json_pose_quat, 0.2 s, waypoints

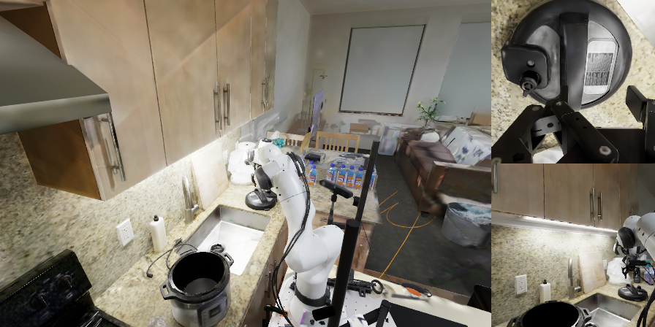R 429 -657 318, 14 -16 -98, 74 67 0, 60. Camera -11 709 1081, 34 -86 -39, -93 -37 0
{"arm": {"position": [0.429, -0.657, 0.318], "rotation": [0.097, 0.402, 0.909, -0.043], "gripper": 0.060}}

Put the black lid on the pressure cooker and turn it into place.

{"arm": {"position": [0.431, -0.687, 0.288], "rotation": [0.080, 0.407, 0.909, -0.033]}}
